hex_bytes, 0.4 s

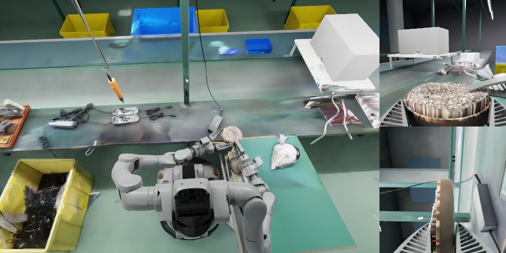R 288 1174 612, -34 0 94, 1 100 1, 32. L 237 1167 642, 90 5 44, 44 -1 -90, 114. Camera 1275, 0 85 53, 100 0 0

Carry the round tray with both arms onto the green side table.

A6081E4888058FE804C2180BB99A2E6F580481B634
